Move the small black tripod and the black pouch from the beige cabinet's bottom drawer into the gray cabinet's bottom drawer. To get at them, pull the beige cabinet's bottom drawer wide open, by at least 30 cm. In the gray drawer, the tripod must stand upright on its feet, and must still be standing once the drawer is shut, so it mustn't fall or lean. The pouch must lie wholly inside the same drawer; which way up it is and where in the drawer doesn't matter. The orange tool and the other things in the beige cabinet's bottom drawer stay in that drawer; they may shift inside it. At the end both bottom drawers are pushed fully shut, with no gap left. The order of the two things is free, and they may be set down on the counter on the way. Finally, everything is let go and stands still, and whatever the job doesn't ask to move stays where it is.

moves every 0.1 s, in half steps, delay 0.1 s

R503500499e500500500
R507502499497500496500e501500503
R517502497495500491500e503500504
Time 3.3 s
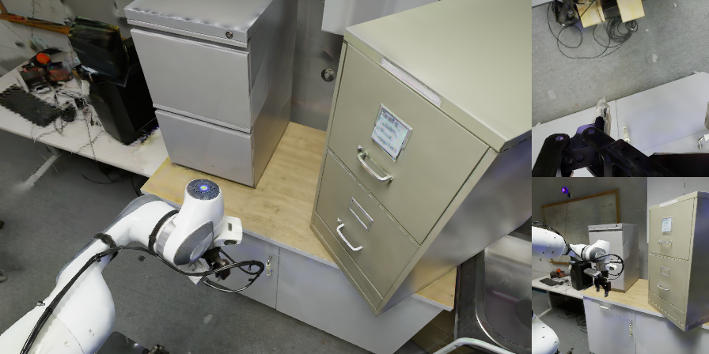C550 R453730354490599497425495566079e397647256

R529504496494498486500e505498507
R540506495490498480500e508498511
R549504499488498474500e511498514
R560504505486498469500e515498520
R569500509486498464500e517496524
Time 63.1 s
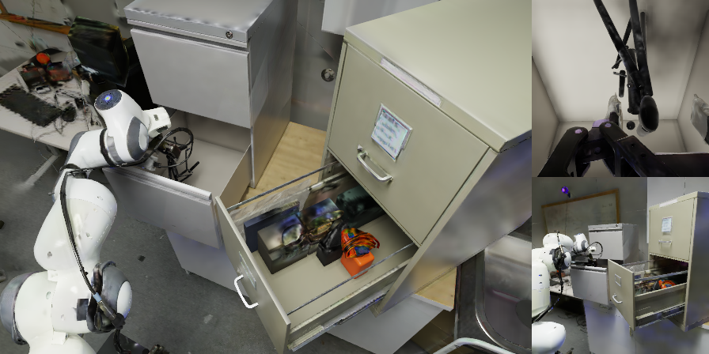C550 R413712450516592535408501539060e404657306

R483408465
R491390455504498500500
R498380448506498501500
R514378440507498499500
R525380434507498499500
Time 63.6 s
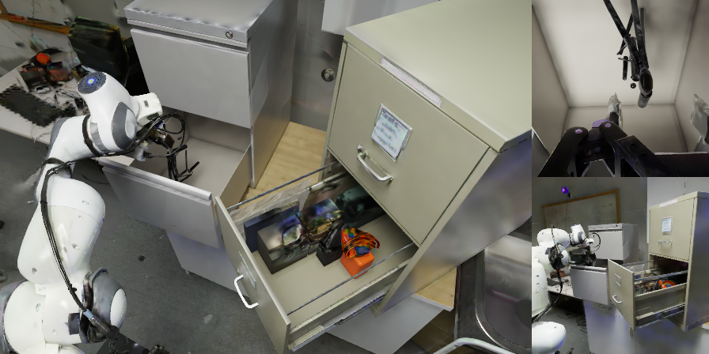C550 R413691442517591537409501541060e404654300

R552398430505500498500
R574418425503504499500
R597442423500506500494
R612458421500508500494
R615468418499510502493
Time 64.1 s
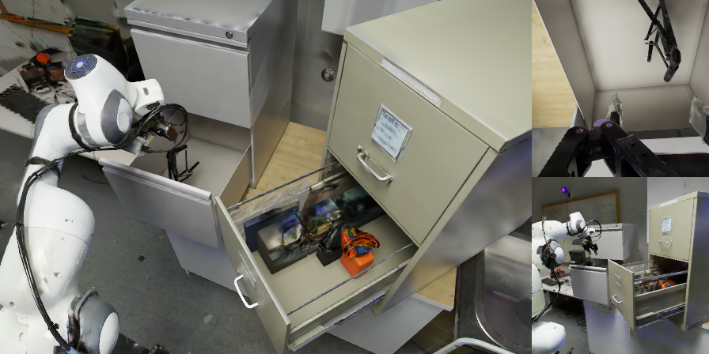C550 R428672429522590539412501547054e405650290

R614474415499510502500
R613478415500512504500
R612480416500512504500
R613484423499516506500
R615490431499520506500
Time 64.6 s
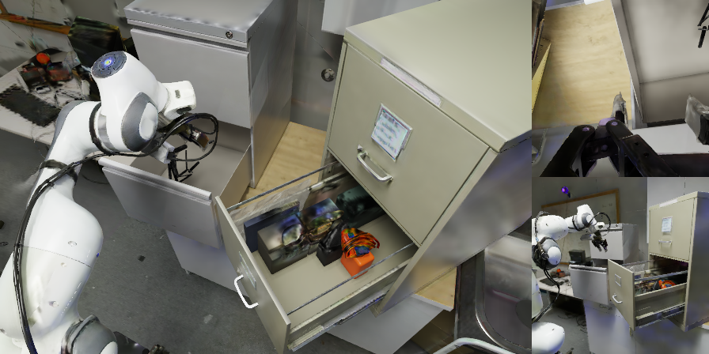C550 R453665414528589535419502559051e408648283

R620496445499526506500
R626498455499532506500
R630502461498536508500
R631504468498538508500
R628512464497536507500
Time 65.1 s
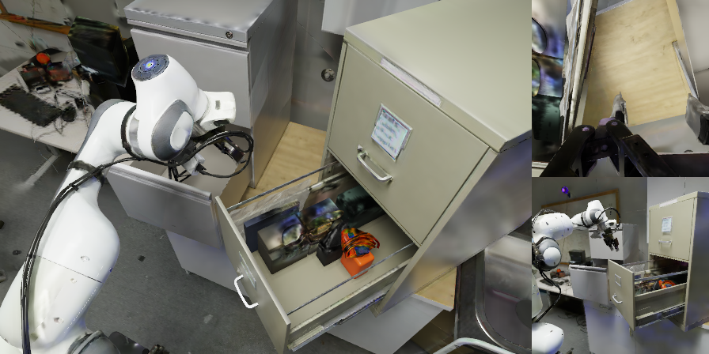C550 R478664401532591527434501575051e411648282

R624518460497532507500
R614526444498524508500
R606530432497518510500
R596536417499512511500
R589540408498506513500
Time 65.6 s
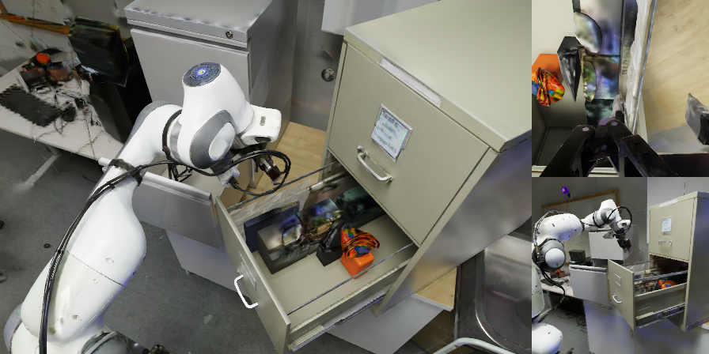C550 R502667387534593517450502587051e416649285

R584550405498502513496
R580558403497500514500
R577572424497498514494
R576584444499496515500
R577602479499494515492
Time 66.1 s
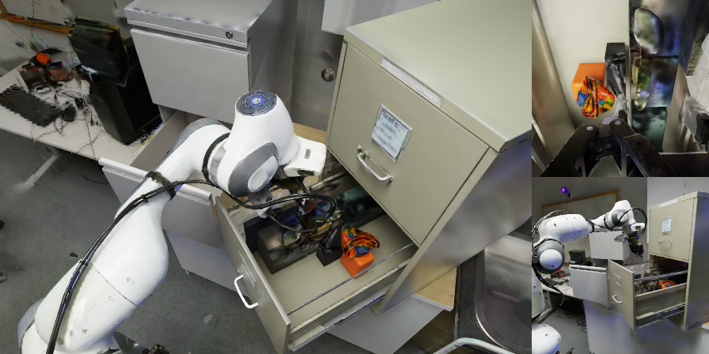C550 R517675370529595512455503589045e419650283

R585616508500494513494
R595628528498494513490
R603634539498494513495
R581596535501492507500
R559550531504494502500
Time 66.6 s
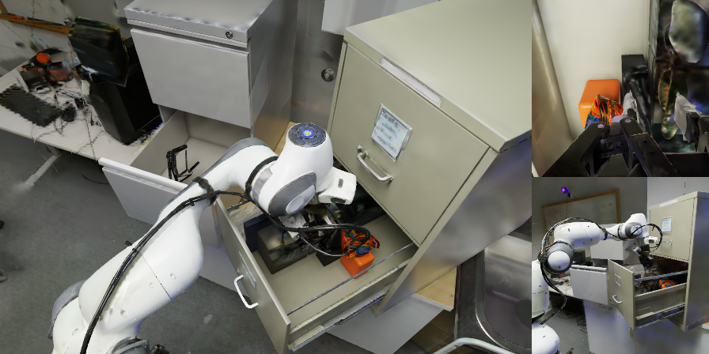C550 R530697368518598507455502590033e426653289

R534512526505494498500
R520490523508494497500
R515486519508494497500
R513492515507494499500
R513500511505494498500
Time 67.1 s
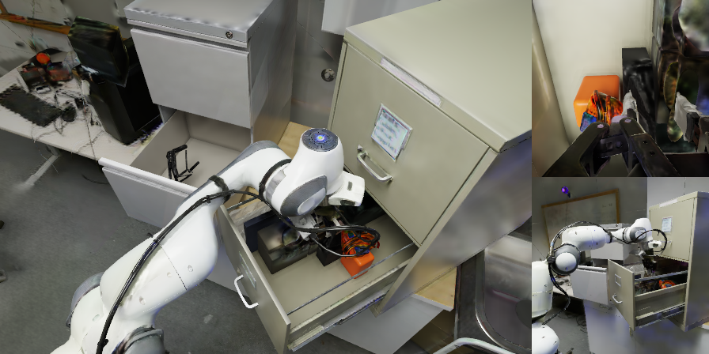C550 R535700370518598508454501589033e430656294

R513506506
R511508505
R505506503
R501504503
hold
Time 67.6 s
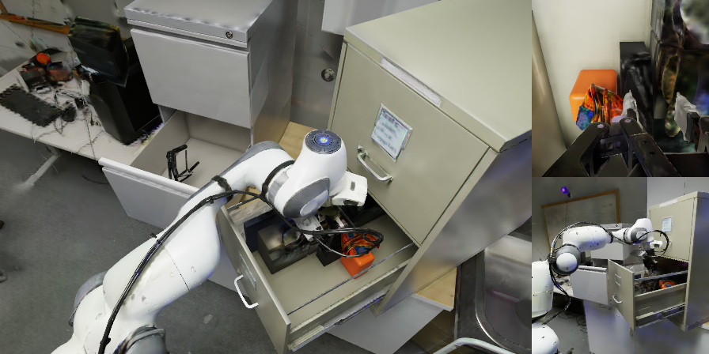C550 R536701371518598510453500588033e430656294

hold
R496498498
R496498498
R496498498
R496498498
R496498498
R496498498
R496498498
R501528503
R507556508
R506562510
R506574512
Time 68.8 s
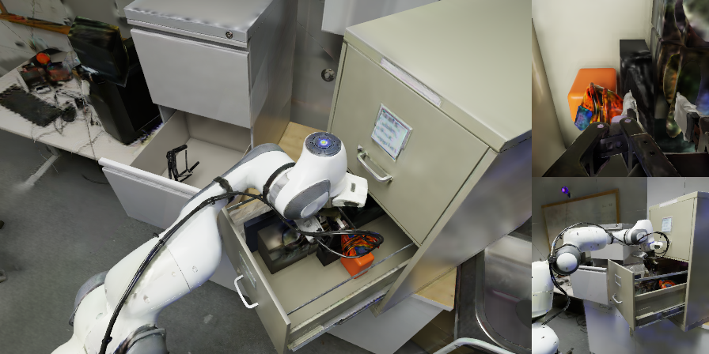C550 R538705372519598510453500588033e430656295

R505572513
R503566512
R504558511
R503550508
R501542507
